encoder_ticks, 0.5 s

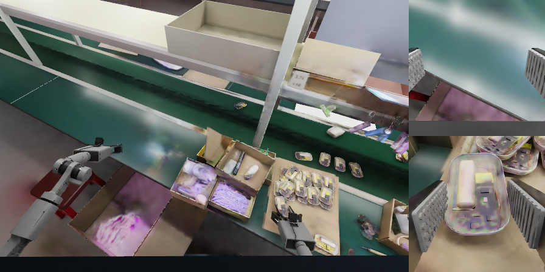R joints -101 84 27 -74 110 -62 -54, 353 -339 37, 81 -9 -58, -11 -99 1, 49. L joints 75 104 -93 -79 10 44 -18, 606 433 161, 74 0 -67, -3 -100 -3, 81. Torso joints 283. Base. Camera 60 0 889, 64 0 -77, 0 -100 0
903,3009,2351,1209,3301,1339,1435,49,2896,3227,987,1147,2165,2544,1848,81,283,0,0,2048

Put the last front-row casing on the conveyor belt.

875,2856,2364,968,3390,1312,1340,38,2896,3227,987,1147,2165,2544,1848,81,283,0,0,2048
